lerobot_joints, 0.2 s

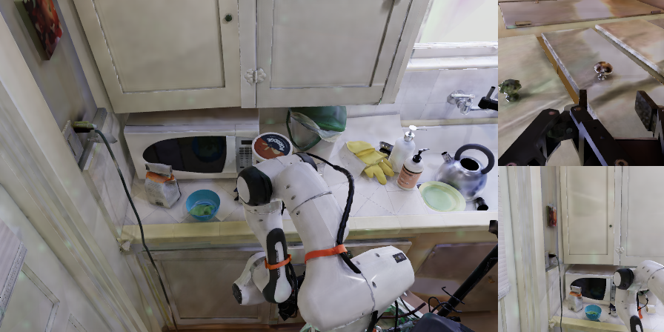R joints -21 73 8 -122 -90 107 114, 186 -232 -225, -37 -84 -40, 26 32 -91, 53. Camera -80 400 1077, 48 -49 -73, -71 -70 0
{"j1.pos": -20.8, "j2.pos": 73.4, "j3.pos": 8.0, "j4.pos": -121.9, "j5.pos": -90.4, "j6.pos": 107.0, "j7.pos": 114.1, "grip.pos": 60}

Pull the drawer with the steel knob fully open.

{"j1.pos": -19.2, "j2.pos": 77.8, "j3.pos": 5.8, "j4.pos": -118.7, "j5.pos": -92.2, "j6.pos": 105.2, "j7.pos": 116.6, "grip.pos": 59}
